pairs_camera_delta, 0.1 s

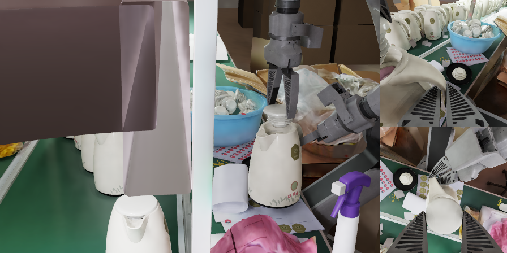R 230 -49 1196, 0 93 38, 36 35 -87, 82. L 296 50 1313, -54 39 75, 71 -26 65, 12. Camera 714, 0 -93 -38

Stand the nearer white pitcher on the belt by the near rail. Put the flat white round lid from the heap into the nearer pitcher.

R: position x=+0 y=+14 z=+7 rotation rx=+0.4 ry=+0.2 rz=+0.2 grip=-22 | L: position x=+0 y=+0 z=+0 rotation rx=+0.0 ry=+0.0 rz=+0.0 grip=-12
